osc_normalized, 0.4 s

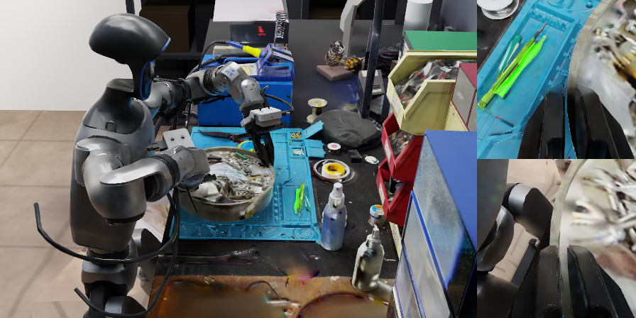R 109 -27 92, -29 65 -70, 91 41 0, 5. L 293 67 89, 30 -66 -69, -90 -43 1, 6. Camera 269 -923 729, -4 84 -54, 100 4 0

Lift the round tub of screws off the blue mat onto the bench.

[0.152, -0.200, 0.003, 0.012, -0.011, 0.015, 1.00, 0.145, -0.184, -0.002, -0.002, 0.005, 0.022, 1.00]
